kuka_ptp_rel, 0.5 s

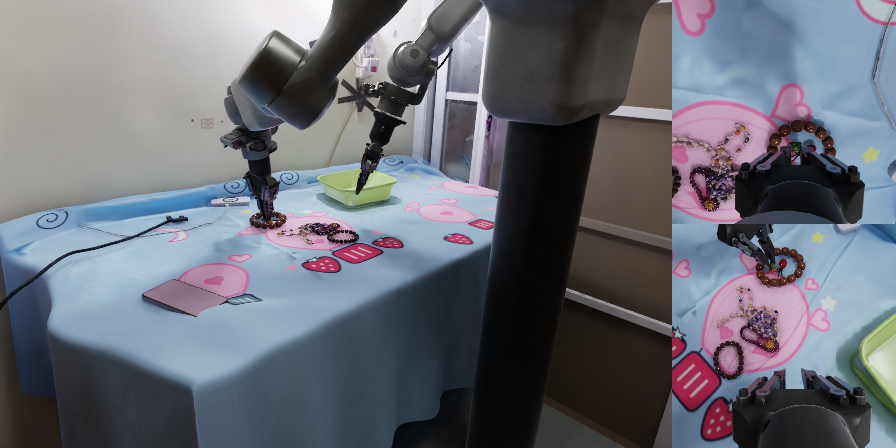R joints 26 62 -102 100 115 -20 26, 431 -15 85, 22 28 -94, 70 -72 -5, 23. L joints 26 -64 12 -64 -146 -20 -66, 559 166 21, 16 -19 -97, 98 11 14, 13. Camera -330 730 391, 70 -62 -35, -66 -75 0

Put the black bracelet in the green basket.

R: PTP_REL {A1 -4.60, A2 8.61, A3 1.60, A4 -1.00, A5 5.25, A6 2.81, A7 9.46}
R: GRIP(24.3)
L: PTP_REL {A1 0.48, A2 0.16, A3 -1.64, A4 -2.19, A5 1.47, A6 -0.93, A7 -1.91}
L: GRIP(28.1)
